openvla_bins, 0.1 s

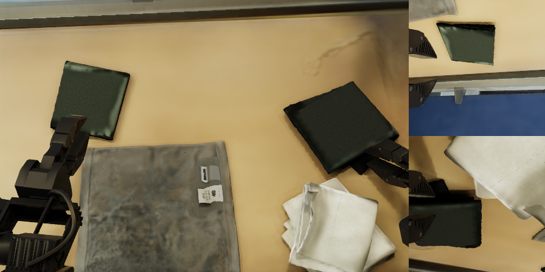R 335 40 791, -35 -25 90, -35 -86 -38, 27. L -224 -13 718, 11 -63 77, 5 -77 -64, 32. Camera 790, 0 -42 -91

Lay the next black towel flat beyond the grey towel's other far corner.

127 128 130 129 129 128 64 128 128 128 128 128 128 81
